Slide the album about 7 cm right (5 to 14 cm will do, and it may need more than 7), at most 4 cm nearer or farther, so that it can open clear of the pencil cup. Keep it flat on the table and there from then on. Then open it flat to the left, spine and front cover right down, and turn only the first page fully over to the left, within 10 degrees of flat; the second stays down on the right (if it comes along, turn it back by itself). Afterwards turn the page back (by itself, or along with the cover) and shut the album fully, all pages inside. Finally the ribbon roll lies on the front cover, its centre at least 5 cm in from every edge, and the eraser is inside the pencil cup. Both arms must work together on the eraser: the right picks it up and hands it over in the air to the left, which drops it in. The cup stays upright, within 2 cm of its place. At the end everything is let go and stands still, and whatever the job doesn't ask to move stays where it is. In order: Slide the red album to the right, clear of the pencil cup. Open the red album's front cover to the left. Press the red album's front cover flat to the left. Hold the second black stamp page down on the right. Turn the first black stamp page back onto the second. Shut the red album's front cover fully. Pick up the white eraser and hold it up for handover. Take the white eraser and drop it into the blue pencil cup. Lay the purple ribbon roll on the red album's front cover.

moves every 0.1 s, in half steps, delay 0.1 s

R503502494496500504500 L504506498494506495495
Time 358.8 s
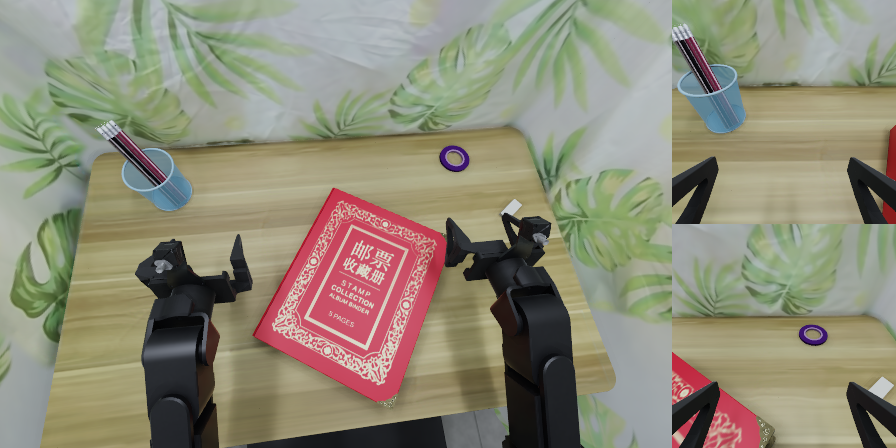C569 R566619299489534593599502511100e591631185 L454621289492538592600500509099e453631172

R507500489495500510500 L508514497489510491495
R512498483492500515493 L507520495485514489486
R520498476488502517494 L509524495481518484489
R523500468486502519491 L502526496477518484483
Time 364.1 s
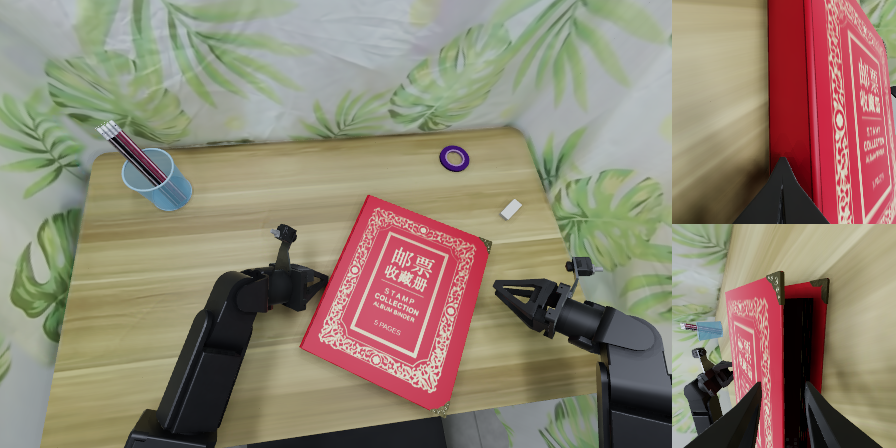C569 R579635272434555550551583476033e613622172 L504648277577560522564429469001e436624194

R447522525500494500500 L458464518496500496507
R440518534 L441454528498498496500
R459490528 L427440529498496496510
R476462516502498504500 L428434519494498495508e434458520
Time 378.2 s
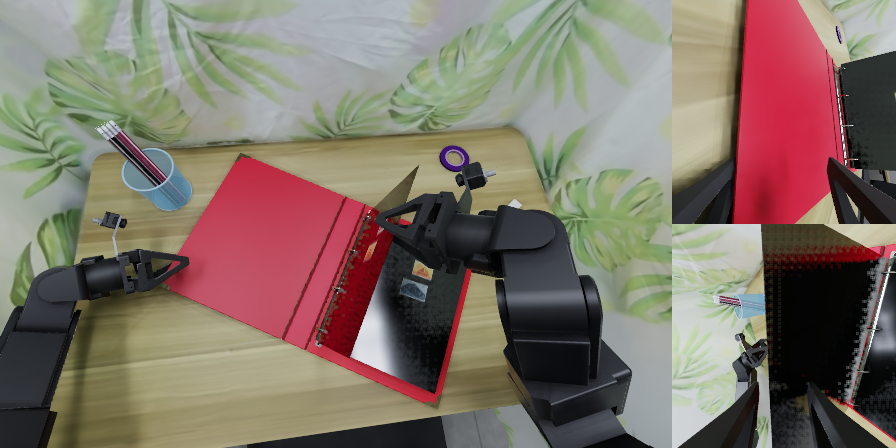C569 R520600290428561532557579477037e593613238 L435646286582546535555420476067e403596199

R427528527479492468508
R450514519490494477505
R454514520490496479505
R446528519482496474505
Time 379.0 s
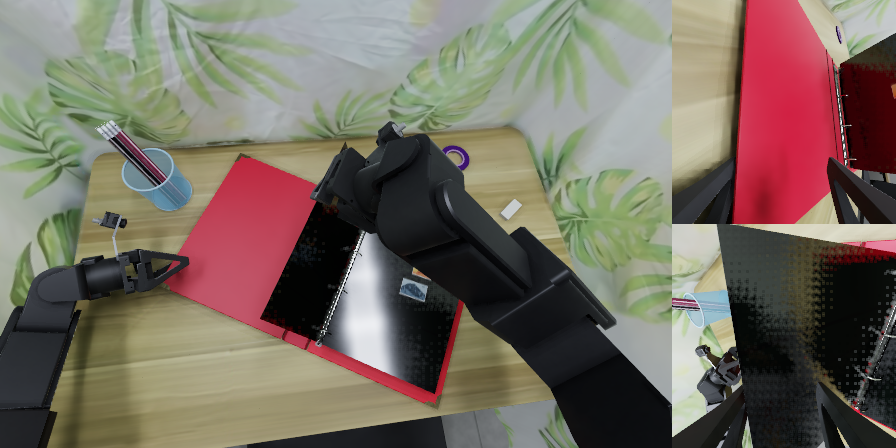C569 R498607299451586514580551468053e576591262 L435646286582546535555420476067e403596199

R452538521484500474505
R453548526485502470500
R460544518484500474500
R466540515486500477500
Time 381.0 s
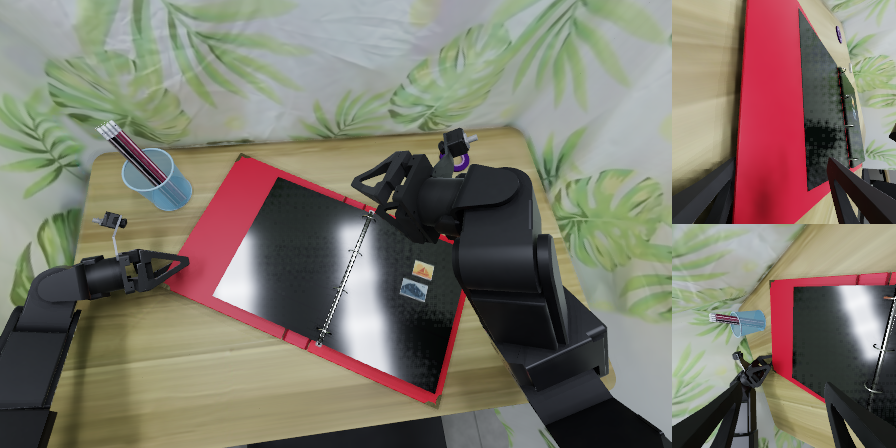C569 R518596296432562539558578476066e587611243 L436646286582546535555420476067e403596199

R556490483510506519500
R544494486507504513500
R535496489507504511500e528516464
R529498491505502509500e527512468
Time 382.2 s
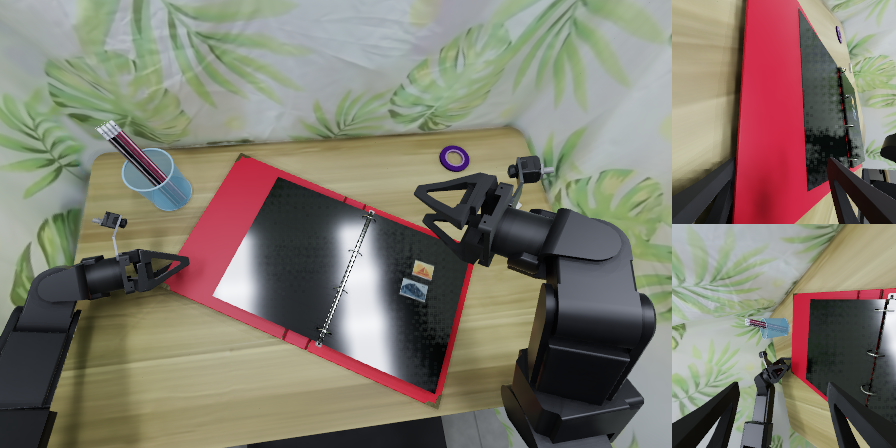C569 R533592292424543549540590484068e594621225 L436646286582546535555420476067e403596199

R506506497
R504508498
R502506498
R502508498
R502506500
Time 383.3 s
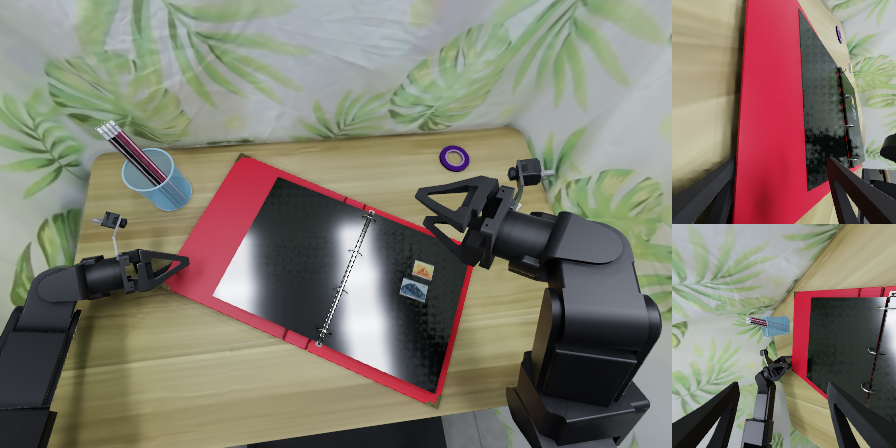C569 R533593292424543549541590484068e595621225 L436645286581546536555420478067e402595197

L507436473500502500500
L512424483500506500500
L518418496502506500500
L525420492502506500500
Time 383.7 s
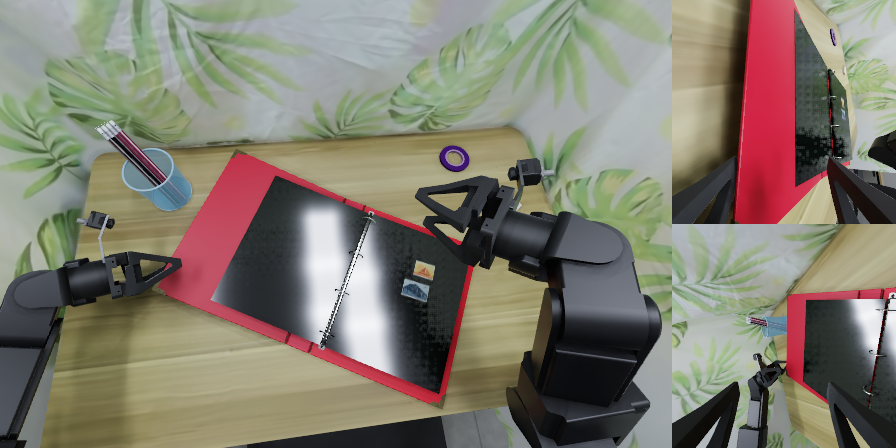C569 R533593292424543549541590484068e595621225 L437634283581547535555419480067e397591192

L531420487500508498500
L534420485500510498500
L525448488502508500500
L529448489502506500500
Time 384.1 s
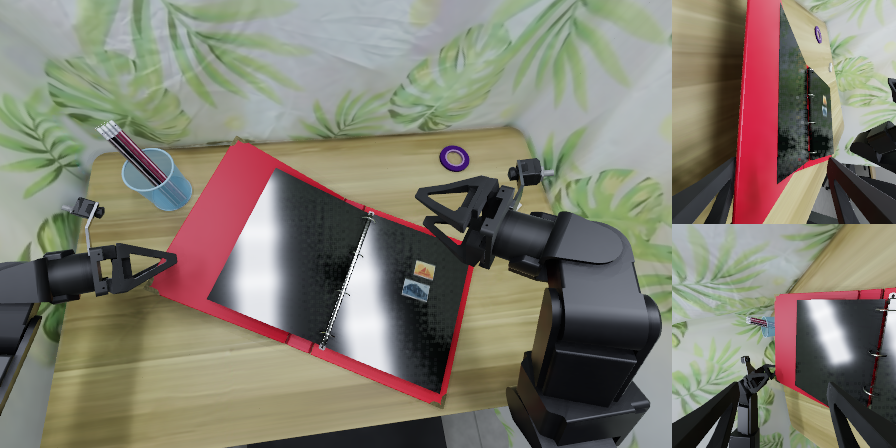C569 R534593292424543549541590484068e595621225 L441623281583547531554418479067e394586190

L533440487498504498500
L542424482500508498500
L529444491504508500500
L533444491504508500500e498496500
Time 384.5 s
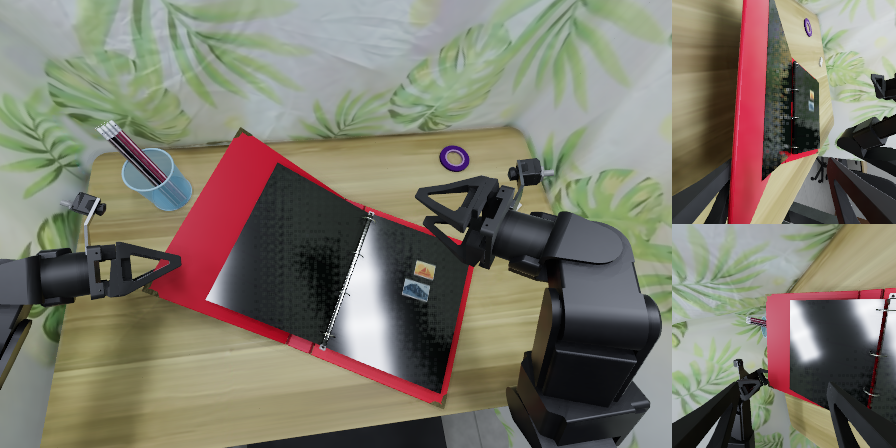C569 R534593292424543549541590484068e595621225 L448613277584547526552417480067e392583188

L539440488500504500500e498496500
L554428483504508498500
L542448486504508498500
L539454488504506498500
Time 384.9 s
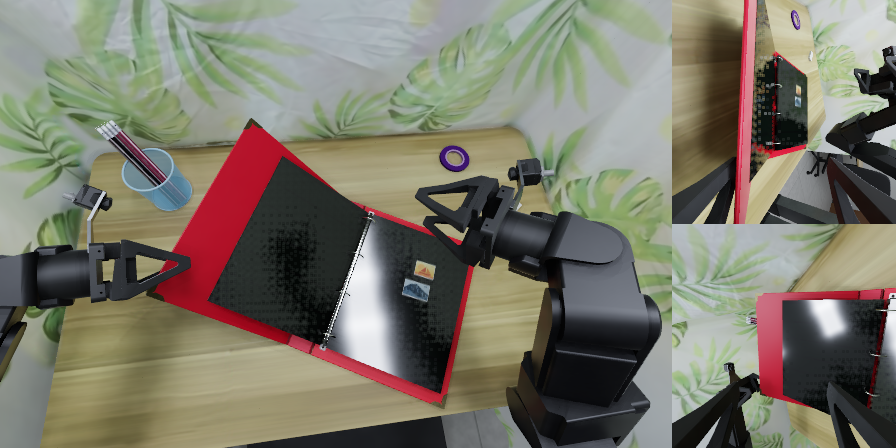C569 R534593292424543549541590484068e595621225 L456604275585547523551417480067e391582188

L546454482498504498500
L561444476500510500500
L544456482504510500500e507510511
L546466480502508498489e511518511
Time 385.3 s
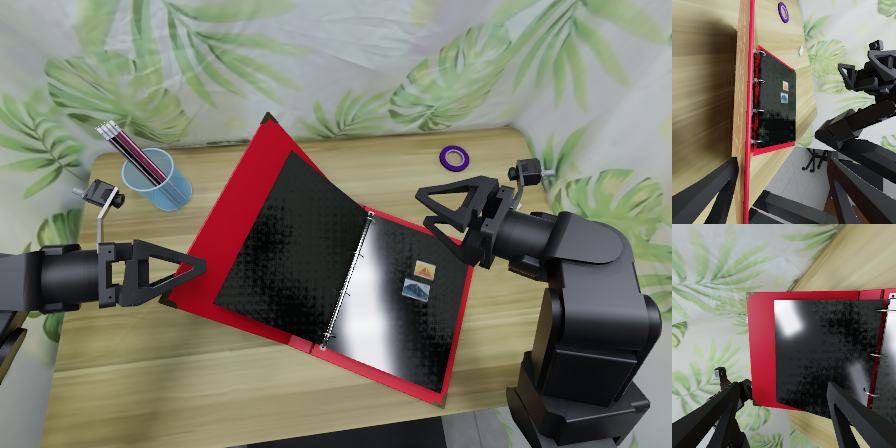C569 R534593292424543549541590484068e595621225 L463598272586547520551416481067e391581190

L558470482498504496489
L577466469500510496495
L556470479502510496500
L556476477502510498494e520528522
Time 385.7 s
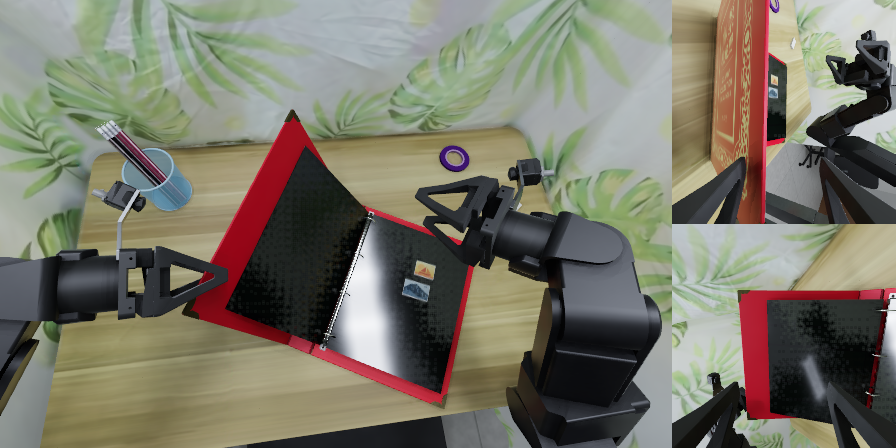C569 R534593292424543549541590484068e595621225 L472593268587547517550415482056e393584192

L563484476498506498494e528536527
L583472470501510494500
L554478477502508496500
L552480479502508498500
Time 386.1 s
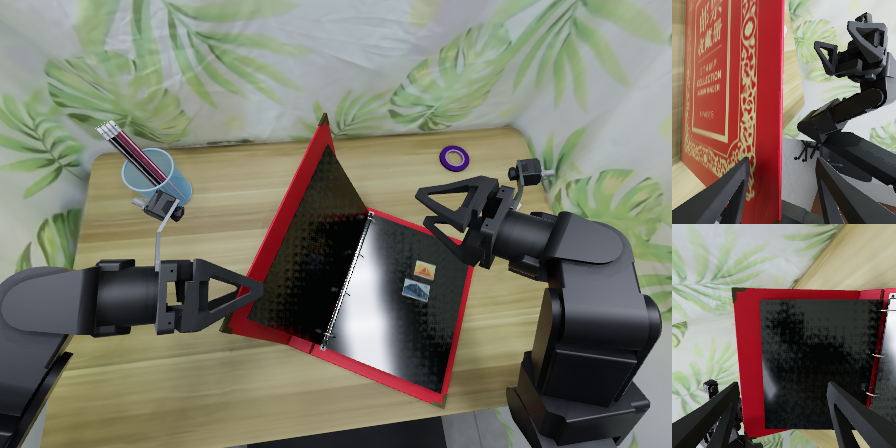C569 R534593292424543549541590484068e595621225 L483591264587547513548414482050e397589197

L563488474498506500500
L584482466500512496500e544540546
L557484473502510496500e535534530
L554488477500508496495
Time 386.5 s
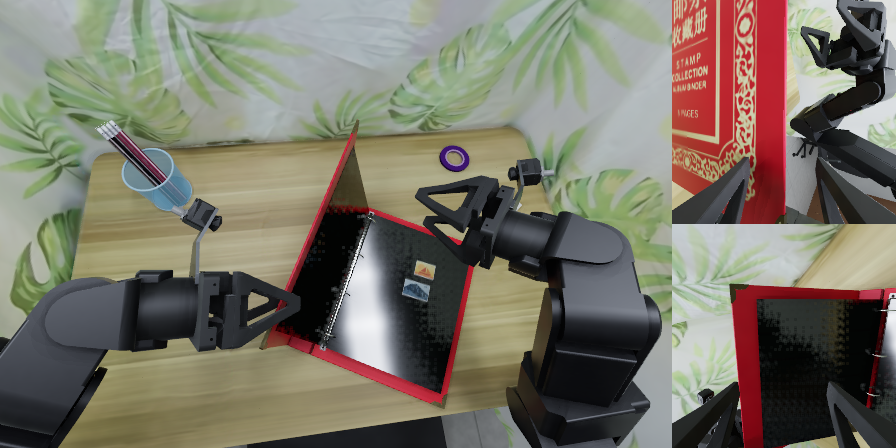C569 R534593292424543549541590484068e595621225 L495588259589545509546413481050e403593204

L559496476498506502495
L578490467500510500500
L555488475502510498500
L548496479504508498500
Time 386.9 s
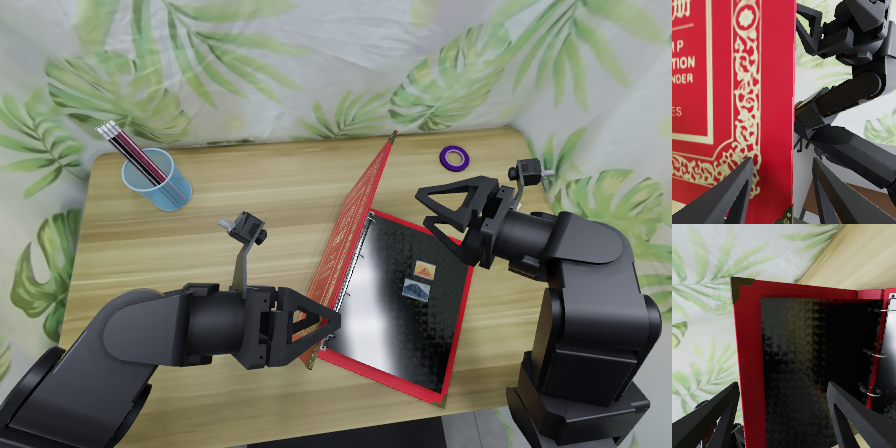C569 R534593292424543549541590484068e595621225 L506588254589546504546413482045e409598210

L556506479500504502500
L555500475500508500500
L548496477502508498500
L542504484
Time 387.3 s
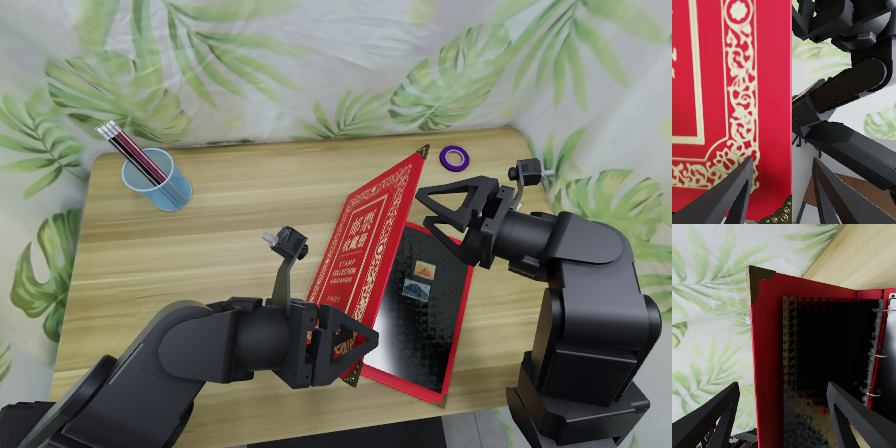C569 R534593292424543549541590484068e595621225 L514590251588547503547414482045e414600215

L513496495
L477482506502506498500
R513508495 L438486534
R525516488498500498500 L425490551498494500500
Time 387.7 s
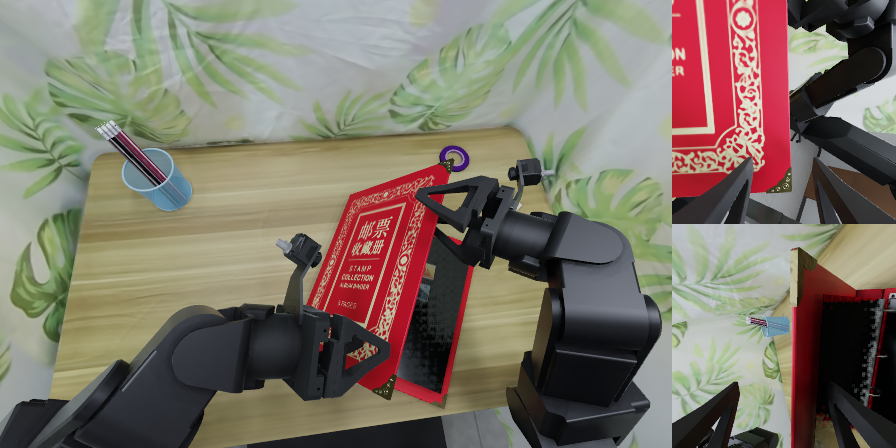C569 R534593292424543549541590485068e597622223 L513588250589546499545413479045e414600215

R533524487e535502471 L429492553496492500500e469484471
R542528482498500496500 L439504564492488497500e486500477
R550532479501502494500 L451516570487486491500
R554538477499502494500 L453528572481486488500
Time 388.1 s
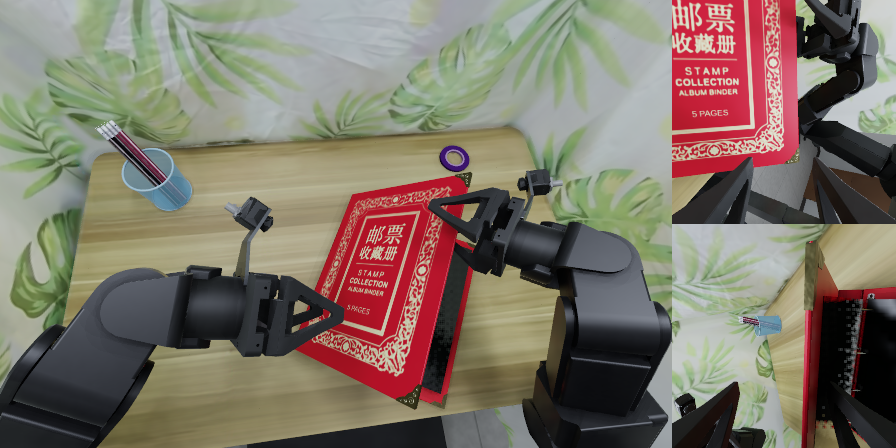C569 R542599289426546549544588483068e602622217 L502587261590543501542411482045e409598211

R532524483 L467524549485490492500
R532528485498500498491 L473522552487490493500
R536538483500500498491 L472522558485490489500
R552558479496504496495 L467528575481486486500
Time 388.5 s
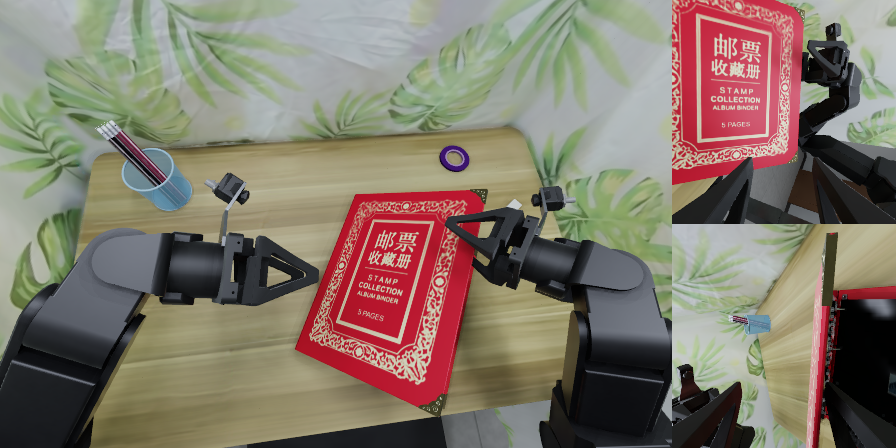C569 R549605286426547548546587484059e607623208 L496590271593538503538408492045e410599210

R536544485494502497500 L479522552485490489500
R529544489496502498495 L481520552485490489494
R529548491498500496495 L478518560485492487494
R542568484494502495500 L471524576483488484500
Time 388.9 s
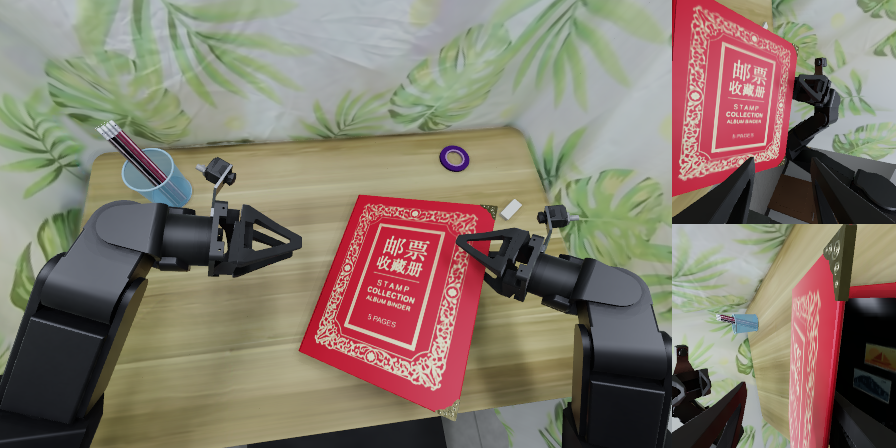C569 R554613283427549548548586483055e610624198 L492594279595532504532405501040e412600211

R529550489494502497500 L478512558489490489500
R523544492494504497500 L476510556489490489500
R519544494 L476512564487492487500
R525556490496502498500 L470518579483488484500
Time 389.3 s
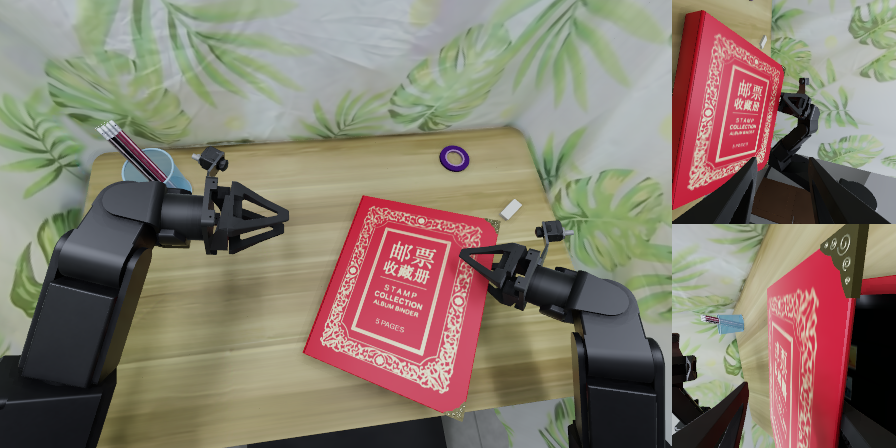C569 R560623281429551548550585483054e612624190 L487599291597524507523403512038e415601215

R519546492494502497500 L481510554489490489500
R513542495 L481510546491492491500
R512548497500500498500 L481510552489492489500
R527562489492502497500 L485506547491492491500
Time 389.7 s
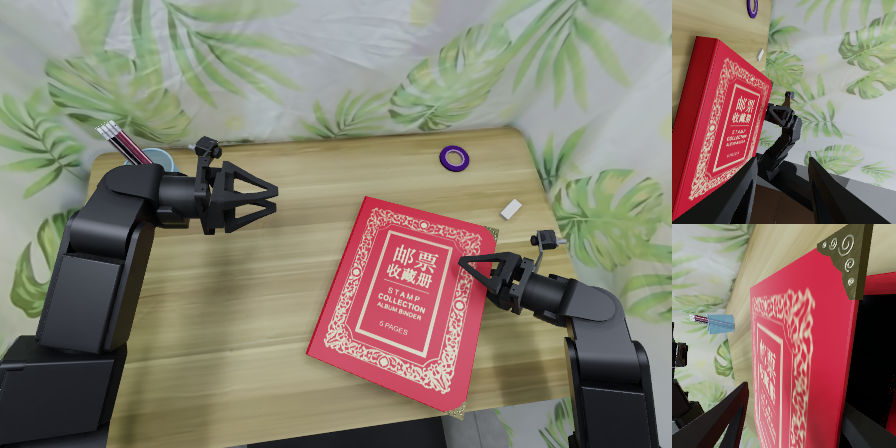C569 R563632280430553547551584482054e613624184 L483602301598518510516403521038e418601219

R536556483494502497500 L494500522496496496500
R556524481498500496500 L497496506
R572506481501500494500 L500494504
R565496490503500494500 L500494504
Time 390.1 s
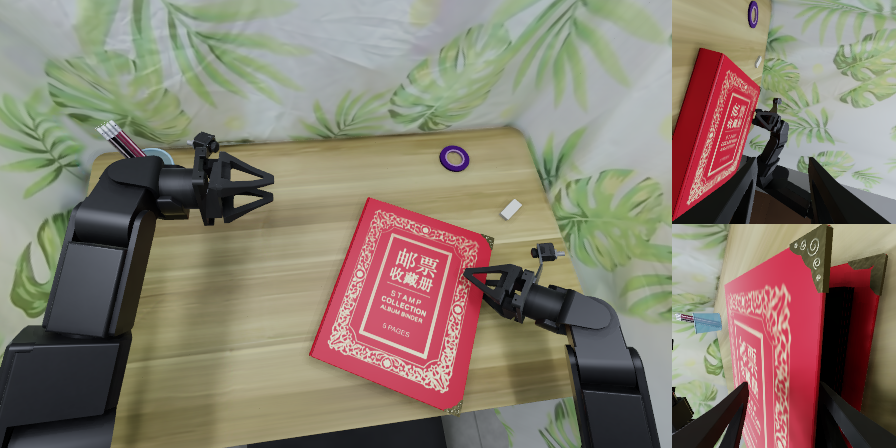C569 R572638277431555546553583482054e617621180 L482603303598517511515404522038e419601221

R551498511507494487500 L500494504
R541496530516488477500 L500494504
R546494545521486472500 L502496504
R539486552523484472500 L502496502
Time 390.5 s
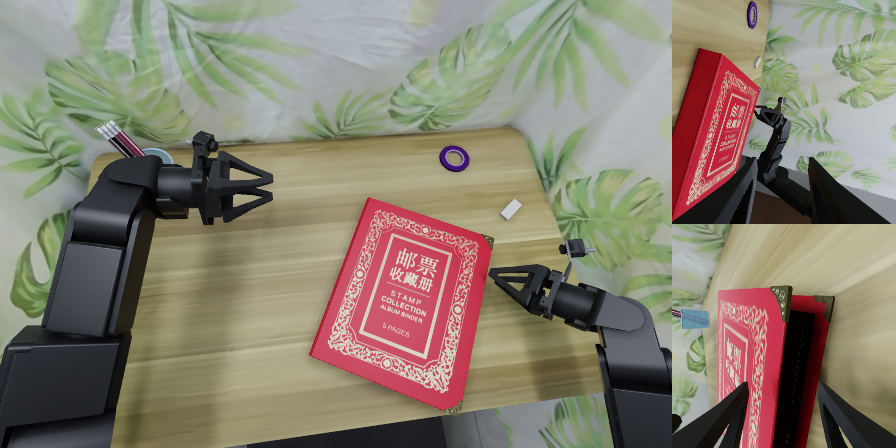C569 R582637280435559547565576495054e625616181 L482602303598517512514404522038e419601221

R539490550519484472507
R540492548519484472507
R539494552521484472507
R537498550521484474500
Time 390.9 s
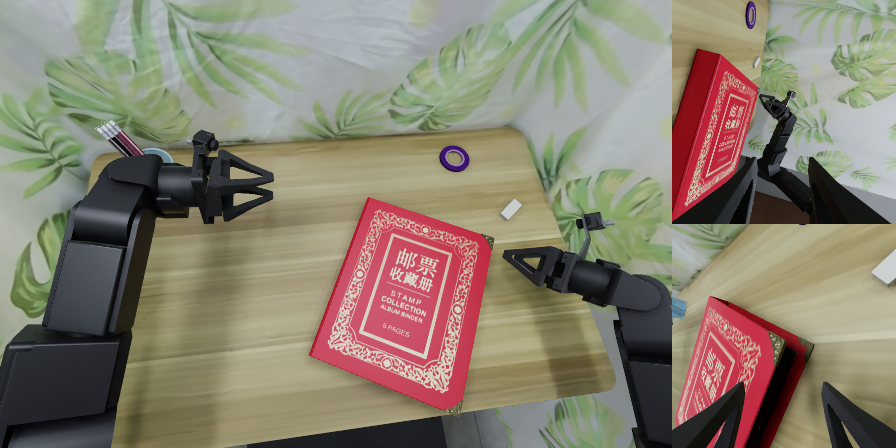C569 R590634290441564549578561515061e632611189 L482602303598517512514403522038e419601221

R537504550519486474505
R537508552519486472500
R535512554519484472506
R535516554519484474500
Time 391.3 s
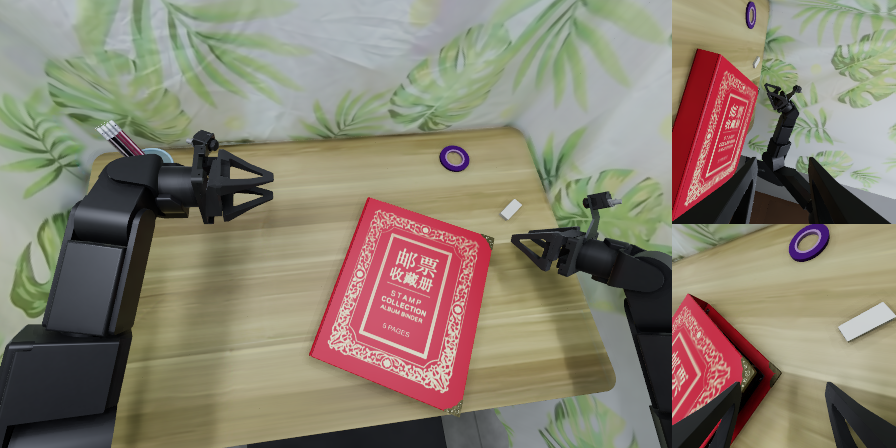C569 R597635299447566553585541534067e636606197 L482602303598517512514403522038e419601221

R535520554519486474506
R533522549517488473500
R519514532508492485500
R515512528507494487500
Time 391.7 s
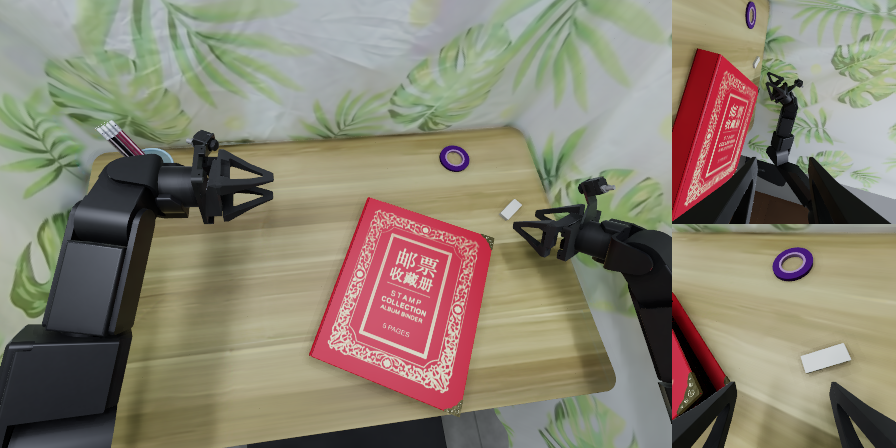C569 R603638308453568556586522545073e638602204 L482602303598517512514403522038e419601221

R515510530512492483500
R515508530510492485500
R516504526507494489500
R512504521505496490506
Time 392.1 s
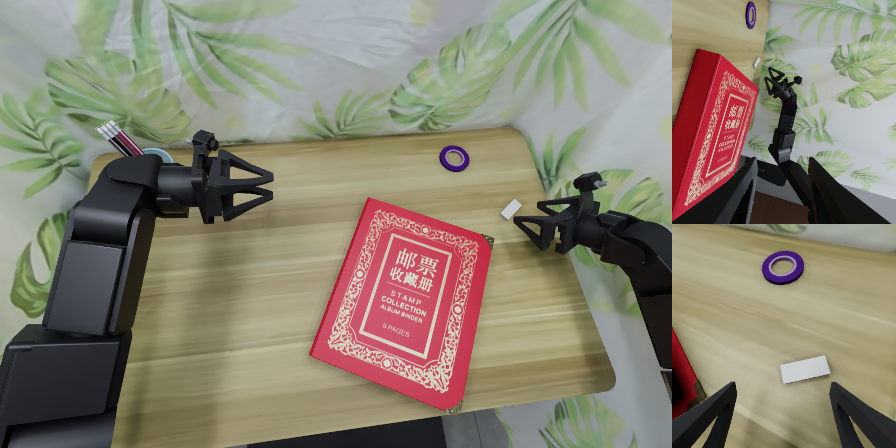C569 R605639313456567559585511552073e639600208 L482602303598517512514403522038e419601221

R508506517505496490506
R506504517507494493500
R508502517505494492500
R510502517505496490500
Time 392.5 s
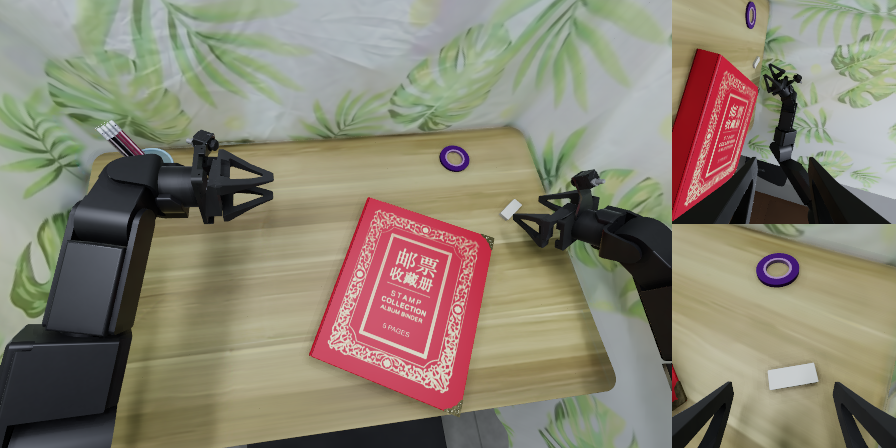C569 R607641315457567560583505555078e639599211 L482602303598517512514403522038e419601221

R508502517505496490500
R503502510
R501498508
R499496506
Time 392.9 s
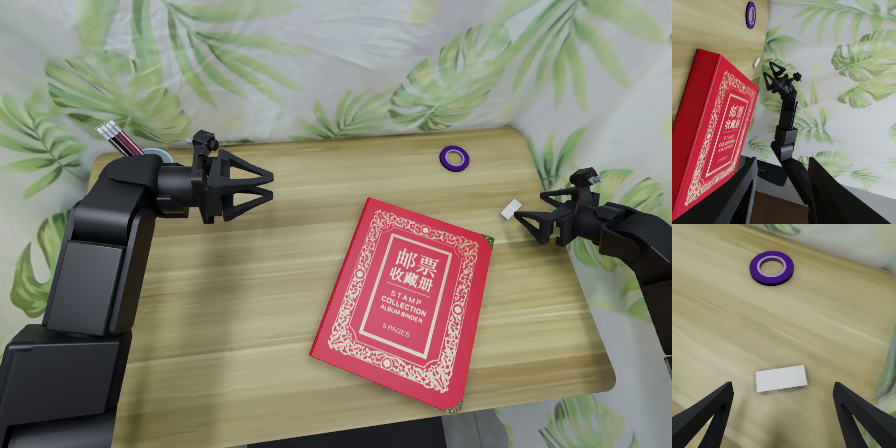C569 R608641316458568561583501556078e639598212 L482602303598517512514403522038e419601221

R500496504
R498496504
R498498504e494506501
R498496504
R497496506
R496498504
